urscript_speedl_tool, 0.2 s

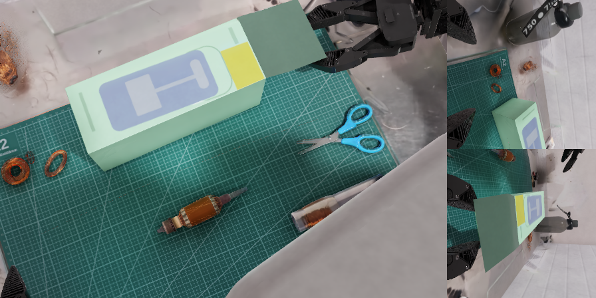R 125 747 351, -95 27 -14, -14 0 99, 46. L -299 642 14, -6 59 81, 100 1 7, 92. Camera 826, 0 97 24, 100 0 0

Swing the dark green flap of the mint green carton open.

speedl(in_tool([0.157, -0.062, -0.070, 0.03, -0.06, -0.01]), a=5) # right
rq_move(132) # right
speedl(in_tool([0.000, 0.000, 0.000, 0.00, 0.00, 0.00]), a=5) # left
rq_move(0) # left
